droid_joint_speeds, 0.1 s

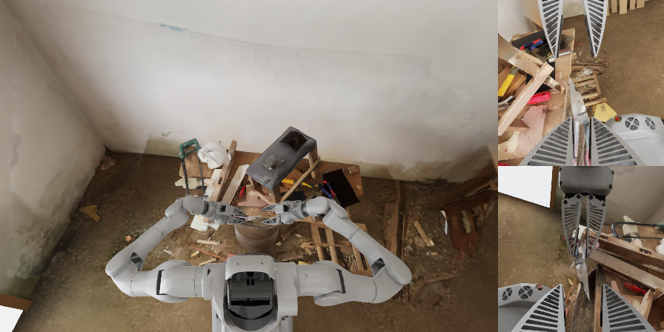R joints -77 -69 -10 -132 18 -22 52, 383 -70 227, 18 69 -70, 97 0 25, 49. L joints 62 61 28 -125 -10 21 -56, 392 37 184, 11 -69 -72, -97 8 -22, 21. Camera -187 -7 1531, 55 1 -83, -1 -100 -1

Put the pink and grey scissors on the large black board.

[0.00, 0.00, 0.00, 0.00, 0.00, 0.00, 0.00, 0.58, -0.29, -0.20, 0.24, 0.04, 0.18, 0.04, -0.17, 0.92]
